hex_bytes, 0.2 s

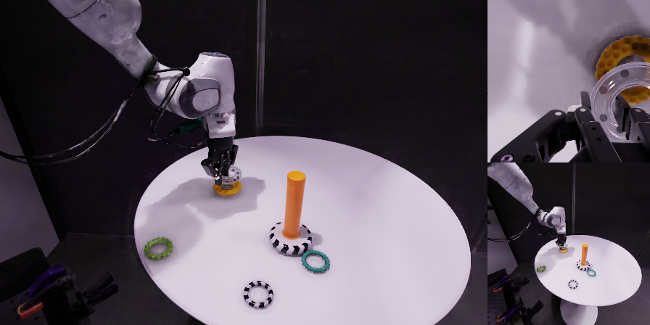R -66 454 722, 0 100 3, 57 -2 82, 24. Camera 525, 0 48 87, 100 0 0

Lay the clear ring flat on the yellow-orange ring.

8238288317F8803801E8A
